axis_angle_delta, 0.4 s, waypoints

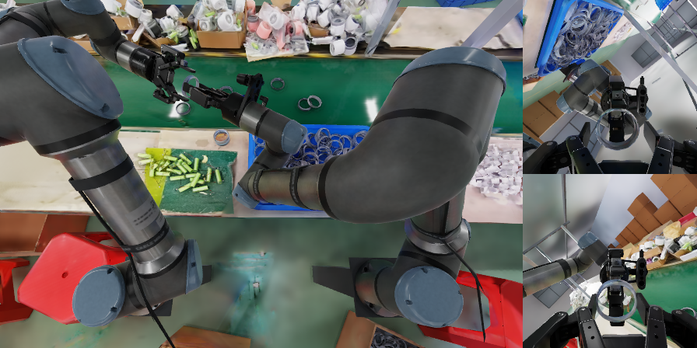R 500 190 285, 51 86 1, 61 -36 -71, 57. L 508 204 282, -50 -86 -1, 61 -36 71, 75. Camera 67 8 756, 37 0 -93, 0 -100 0

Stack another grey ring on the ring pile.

right position: -0.2 -1.6 -6.4; rotation: -0.86 0.51 0.01 27.5; gripper: 1.7
left position: 4.7 4.4 -3.7; rotation: 0.86 -0.51 0.00 26.8; gripper: 8.8
